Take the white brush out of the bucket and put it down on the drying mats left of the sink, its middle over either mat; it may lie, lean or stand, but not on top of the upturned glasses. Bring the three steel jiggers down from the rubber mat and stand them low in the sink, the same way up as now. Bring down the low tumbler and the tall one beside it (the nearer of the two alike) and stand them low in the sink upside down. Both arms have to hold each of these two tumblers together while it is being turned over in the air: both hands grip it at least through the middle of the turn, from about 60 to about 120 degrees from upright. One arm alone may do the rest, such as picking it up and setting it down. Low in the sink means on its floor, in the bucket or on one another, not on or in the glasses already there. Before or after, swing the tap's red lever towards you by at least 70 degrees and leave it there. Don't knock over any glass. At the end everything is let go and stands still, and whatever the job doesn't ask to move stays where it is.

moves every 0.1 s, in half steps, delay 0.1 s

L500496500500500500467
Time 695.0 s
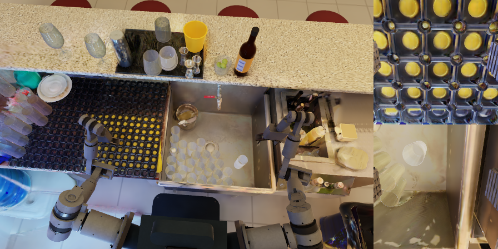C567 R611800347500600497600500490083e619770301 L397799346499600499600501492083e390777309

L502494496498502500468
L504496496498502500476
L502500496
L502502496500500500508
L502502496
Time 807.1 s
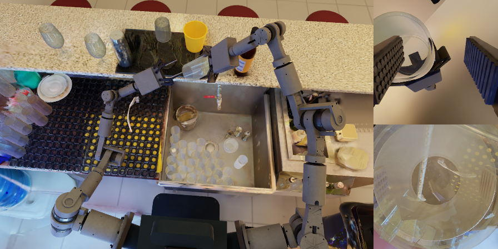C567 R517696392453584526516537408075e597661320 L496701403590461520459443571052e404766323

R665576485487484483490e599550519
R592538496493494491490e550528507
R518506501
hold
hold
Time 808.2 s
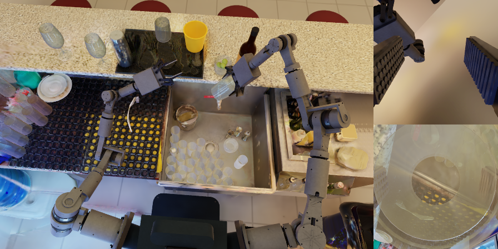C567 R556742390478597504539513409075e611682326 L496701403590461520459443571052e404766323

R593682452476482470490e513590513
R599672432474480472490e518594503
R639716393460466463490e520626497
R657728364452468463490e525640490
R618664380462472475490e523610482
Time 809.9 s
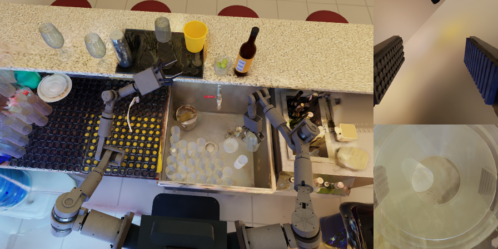C567 R603827363526593475559465427075e618732323 L496701403590461520459443571052e404766323

R526660536535504492490e505598458
R520662531536502496490e507600450
R514654525536500498490e508598442
R511636513534498500490e506592438
R504616504530498504490e508580438
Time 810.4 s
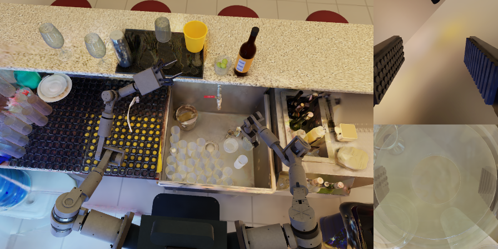C567 R609864372530595505557487419075e619753313 L496701403590461520459443571052e404766323

R500592500526498504490e504564444
R496566496518498503490e501548456
R497540492510498503490e500528472
R498516496e501510488
hold
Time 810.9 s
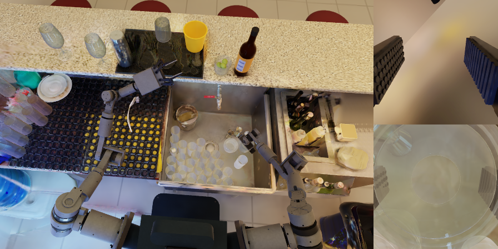C567 R609882372527594522558503419075e620766302 L496701403590461520459443571052e404766323

hold
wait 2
R500508500
R498518500
R500516500
R500510500
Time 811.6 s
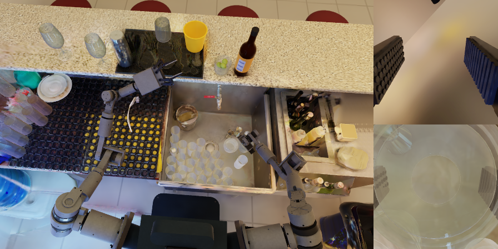C567 R608885372527594522558503418075e619767301 L496701403590461520459443571052e404766323

R500506500
hold
R500502500500498500514
R500500500500500500507
R500500498500500500507
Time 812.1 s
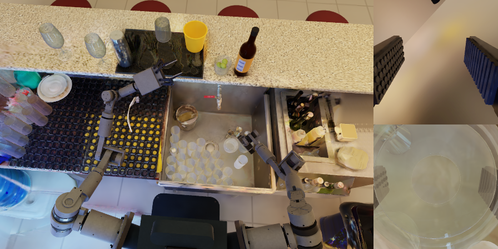C567 R608886373527594523558503419075e618767302 L496701403590461520459443571052e404766323

R500500500500500500506
hold
hold
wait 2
R498492498
R494484496
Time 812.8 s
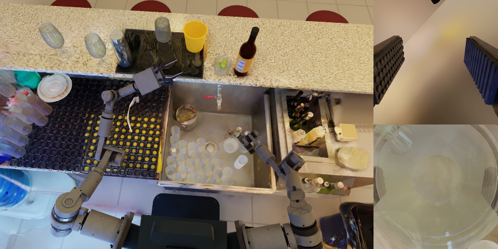C567 R608885373527594523558503419078e618767302 L496701403590461520459443571052e404766323

R494482496
R496480496
R494480496
R494480496
R496480496
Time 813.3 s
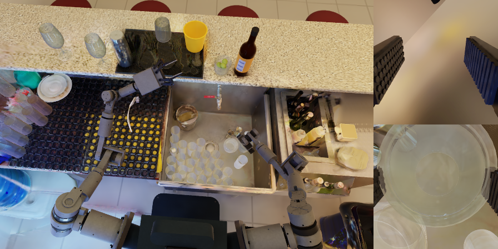C567 R606879372526594523558504419078e622766301 L496701403590461520459443571052e404766323

R496480496
R494480496
R494480496
R498490498
hold
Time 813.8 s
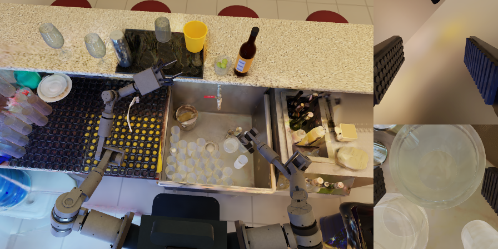C567 R605875371526594524558504419078e625764302 L496701403590461520459443571052e404766323

hold
hold
R489470513502500502500e507482515
R465396540506500504500e525436546
R453322547506498504500e541382573
R462290524504496500500e549348577
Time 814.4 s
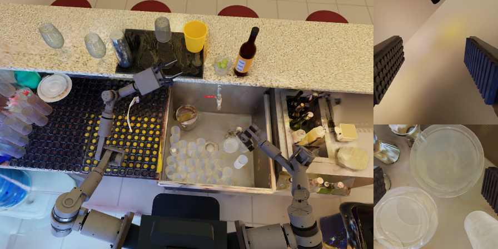C567 R598855376523594525558507419078e629754307 L496701403590461520459443571052e404766323

R493316483498498494500e546352557
R512380473496498494500e530398530
R511450491e515456509
R504490500
hold
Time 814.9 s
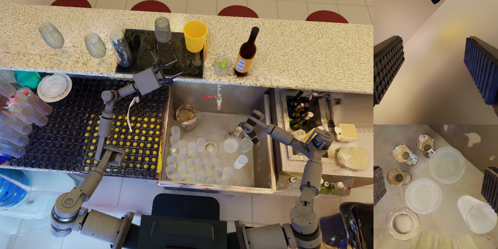C567 R598829372526594523559504419078e637731317 L496701403590461520459443571052e404766323

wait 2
L506500498502500502500e500498502
L518504495506500506500e500494506
L537510492511498513500e499488510
L553516488517498519500e499482514
L567524482524498526500e499476520
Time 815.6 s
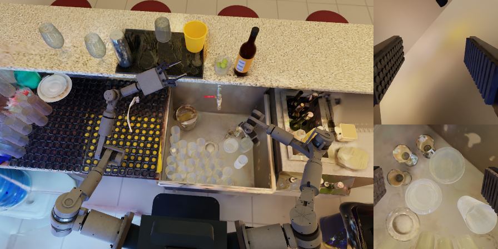C567 R598829372526594523559504419078e637731317 L501703402592466518463436568052e404764325

L576530479530496530500e499470522
L582540477536496534500e498466526
L584550478540498537500e498460528
L584558478545498541500e500454530
L579568481551498544500e500452530
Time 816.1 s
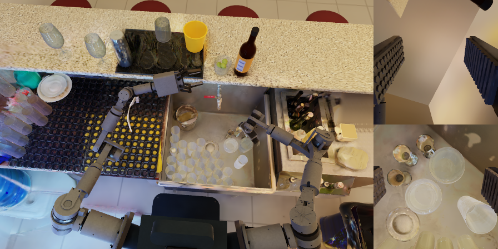C567 R598829372526594523559504419078e637731317 L524715396599494515489408537052e403754332

L571576485555498544500e500450528
L561582490557500544500e500448526
L548588495561504544500e500446526
L538590505563504544500e502446524
L523592512563506546500e503446522
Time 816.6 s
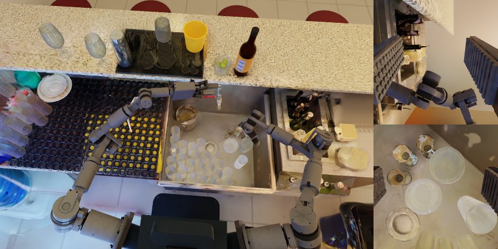C567 R598829372526594523559504419078e637731317 L539734394596522519524404489052e403742338

L513590515563508546500e503446520
L500586524561510542500e501448518
L490586527559512542500e501450516
L482578533555514542500e501452514
L476572534551514540500e503456510
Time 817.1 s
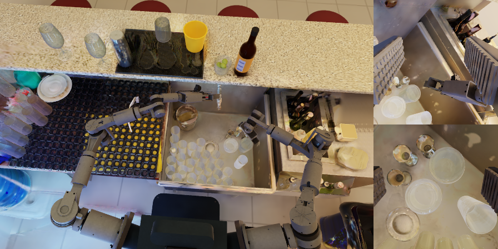C567 R598829372526594523559504419078e637731317 L540757399584545530553441439052e404729343

L470564536546514535500e499462508
L466560534540514533500e499466508
L466548532534512528500e500468506
L466540530530512526500e500474504
L472532524525510522500e500480504
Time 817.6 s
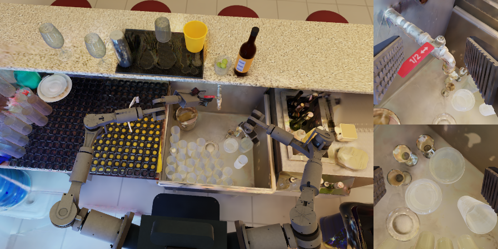C567 R598829372526594523559504419078e637731317 L531774408573556540554490416052e404720345

L479522517515506515500e500486502
L487512509509504509500e500490502
L496504506e498496500
hold
hold
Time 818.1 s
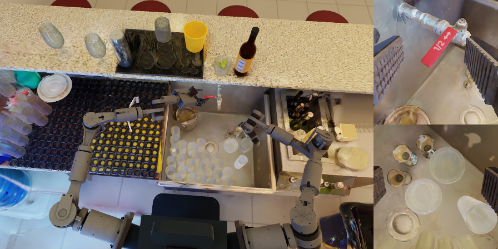C567 R598829372526594523559504419078e637731317 L528777411570557543551501414052e406718345

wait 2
L512526505498500500500e520508497
L535566520e561520492
L540570525e571522489
L521536509e539512493
L504508502
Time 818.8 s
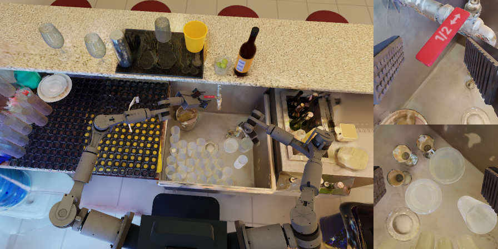C567 R598829372526594523559504419078e637731317 L534789414570558542551501414052e415720344

hold
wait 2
L515500489498498502500e514500499
L544498465491492509500e553482494
L575494433485488519500e593460486
L586486414484488523500e614448476
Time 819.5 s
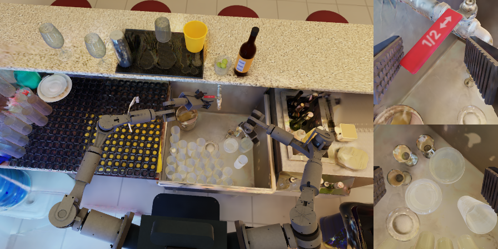C567 R598829372526594523559504419078e637731317 L537789412563564543557500418053e421718343

L574480413489486519500e604450469
L546484441495490514500e570466477
L522492475500498506500e529486488
L509496493
hold
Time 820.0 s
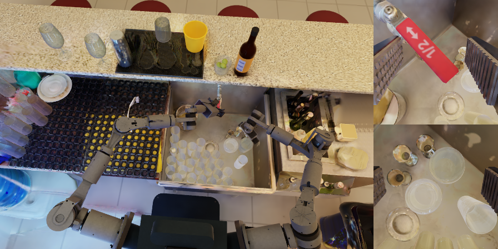C567 R598829372526594523559504419078e637731317 L549786398550575544564501423053e439710338

hold
hold
L494492498e492494503
L477474490e471476514
L457450481498500502500e446456522
L441428480e430442525
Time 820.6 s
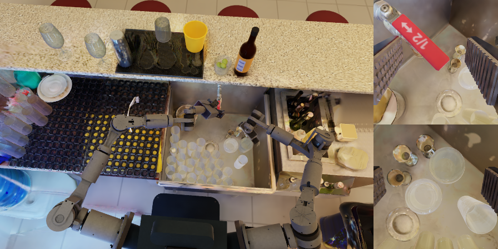C567 R598829372526594523559504419078e637731317 L547783394551575542563501422053e435706340

L439420476e424440523
L445430476502500498500e431450515
L463454485e453468509
L484480495e482486503
L496496500
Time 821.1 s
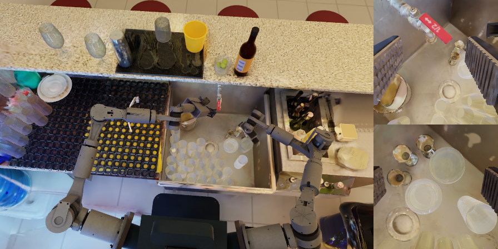C567 R598829372526594523559504419078e637731317 L536767389552574542563500422053e421695344

hold
hold
hold
hold
hold
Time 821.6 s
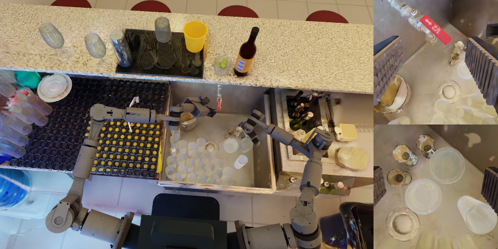C567 R598829372526594523559504419078e637731317 L536767389552574542563500422053e420695344

hold
hold
hold
hold
hold
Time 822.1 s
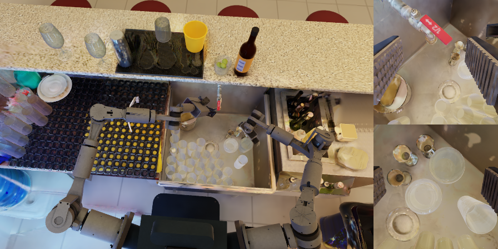C567 R598829372526594523559504419078e637731317 L535767389552574542563500422053e420695344

hold
hold
hold
hold
hold
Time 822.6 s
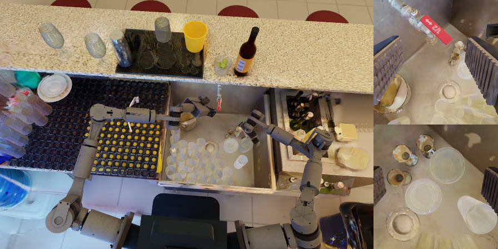C567 R598829372526594523559504419078e637731317 L535767389552574542563500422053e420695344

done
